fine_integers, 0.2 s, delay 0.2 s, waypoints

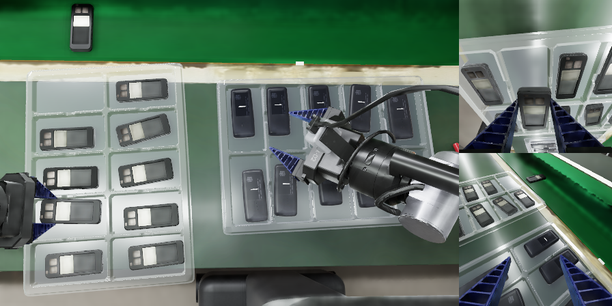R 321 53 131, 46 71 -53, 86 -50 8, 74. L 183 485 73, 2 -23 -97, 100 0 2, 47. Camera 144 196 862, 18 -6 -98, -1 -100 6
32136,5281,13116,-20751,-12598,-12188,7399,18301,48527,7337,20952,20919,-2218,4670

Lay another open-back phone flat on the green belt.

32543,5994,12813,-20757,-12599,-12168,7386,21826,43301,8570,21635,20481,-1775,3548
